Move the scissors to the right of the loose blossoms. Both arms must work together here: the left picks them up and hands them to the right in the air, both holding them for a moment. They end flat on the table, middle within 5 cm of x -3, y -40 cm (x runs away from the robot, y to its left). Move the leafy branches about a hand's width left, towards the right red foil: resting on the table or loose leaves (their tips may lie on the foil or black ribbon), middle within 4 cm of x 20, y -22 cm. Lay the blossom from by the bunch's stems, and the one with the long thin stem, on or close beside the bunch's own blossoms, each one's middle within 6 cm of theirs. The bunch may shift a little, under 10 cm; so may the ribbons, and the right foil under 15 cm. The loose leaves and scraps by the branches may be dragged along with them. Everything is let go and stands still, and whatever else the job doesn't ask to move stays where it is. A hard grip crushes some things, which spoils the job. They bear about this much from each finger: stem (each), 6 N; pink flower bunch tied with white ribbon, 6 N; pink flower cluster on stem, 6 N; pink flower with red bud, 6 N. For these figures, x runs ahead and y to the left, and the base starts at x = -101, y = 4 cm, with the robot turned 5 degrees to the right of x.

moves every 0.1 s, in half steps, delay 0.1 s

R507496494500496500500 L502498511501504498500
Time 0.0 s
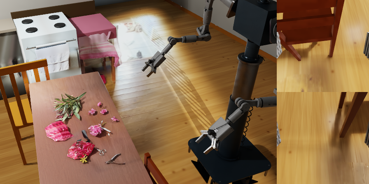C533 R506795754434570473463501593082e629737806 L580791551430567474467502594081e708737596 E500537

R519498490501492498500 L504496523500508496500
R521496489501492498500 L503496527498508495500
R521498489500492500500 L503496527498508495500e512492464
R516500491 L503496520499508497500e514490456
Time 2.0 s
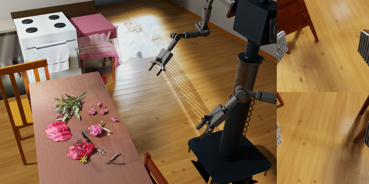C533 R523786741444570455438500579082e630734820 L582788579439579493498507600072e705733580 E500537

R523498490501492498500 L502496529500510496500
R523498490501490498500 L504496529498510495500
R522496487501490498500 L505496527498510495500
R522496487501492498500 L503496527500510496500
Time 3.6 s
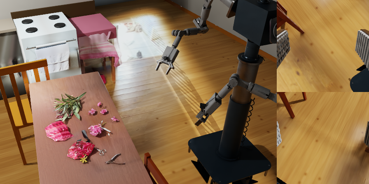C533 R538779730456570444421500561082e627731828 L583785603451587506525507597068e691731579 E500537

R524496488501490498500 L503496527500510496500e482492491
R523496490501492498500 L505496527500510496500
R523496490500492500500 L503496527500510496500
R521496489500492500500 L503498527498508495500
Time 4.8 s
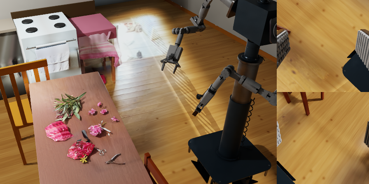C533 R549773722467570436411499545082e622728831 L584782622464592514544504590067e678728581 E500537

R521498491501492498500 L502496522500508496495
R520498493501494498500 L502498522501506498500
R518498492501494498500 L503500520499506497500
R518500492501494498500 L506500519500508496500
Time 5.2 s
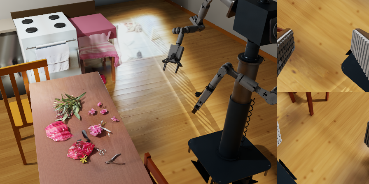C533 R552772720471570435409499541082e620728832 L584781626467593515549503587059e673727582 E500537

R515500495501494498500 L504498519501506498500e484490492
R515500495 L503500514499504497500e486490491
R512500496500496500500 L503500510499506497500
R513500494 L502498511
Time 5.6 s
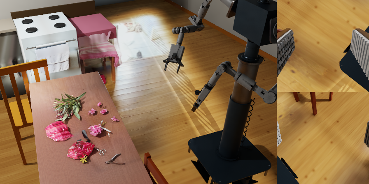C533 R554771718473570434407499538082e619728832 L585781630470594517552502585059e670725582 E500537

R511504498 L503500508
R511502498501496498500e488492508 L503502508499504497500
R511502498e486492510 L503502508
R509502499 L503500508
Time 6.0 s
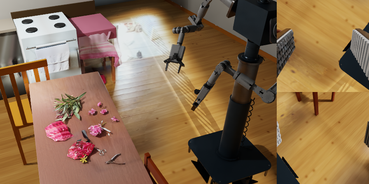C533 R555770718474570434406499535082e618727832 L585780632471594517554501584059e668725582 E500537

R509502499501498498500 L503500508501504498500e491492490
R511502498 L503502508e487488489
R511502498501498498500 L502502505498502499500
R511502498 L503502508499502497500
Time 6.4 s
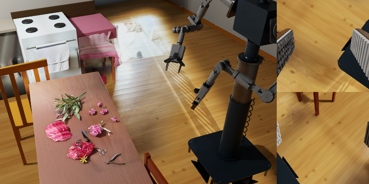C533 R556769717475570433406499534082e617727832 L585780633472594518556501583059e666724582 E500537

R511504498501496498500 L503500508499504497500
R511504498 L503500508
R509502499 L503500508
R510502497501498498500 L503502508501504498500
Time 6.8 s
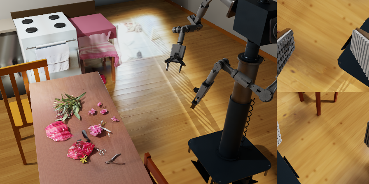C533 R557769716476570433406499533082e616726833 L585780635474595518557500582059e665723582 E500537

R511502498e490492509 L503502508e491490490
R509504499e492494510 L503500503e495492490
R507506503 L503502497
R508504501 L503504499
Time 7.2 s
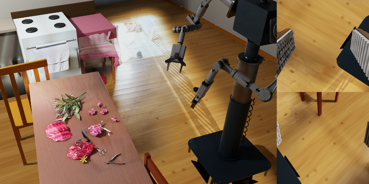C533 R558769716477570433405499532082e614726833 L585780636475595518558500581059e663722582 E500537

R506504502 L503502499
R506504502e508504497 L504502500
R504504501e510504495
hold
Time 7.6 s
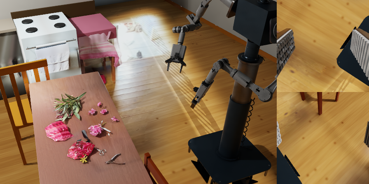C533 R559769716477571433405499532082e614726834 L585780636475595518558500581059e663722581 E500537

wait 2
B505500500
B510501500
B515501500
B518502500
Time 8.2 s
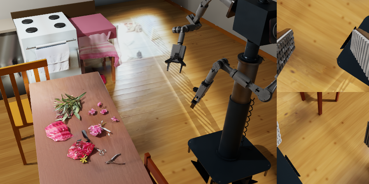C533 R557769715477571433405500532082e613726833 L583780636475595518558500581059e662722581 E500537

B518502500
B518502500
B518502500
B518502500
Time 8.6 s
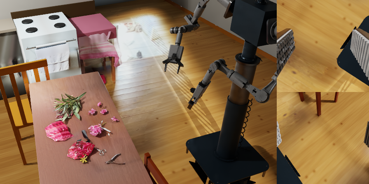C533 R552769713477571433405500532082e608726831 L579780633475595518558500581059e657722579 E500537

B518502500
B518502500
B517502500
B517502500
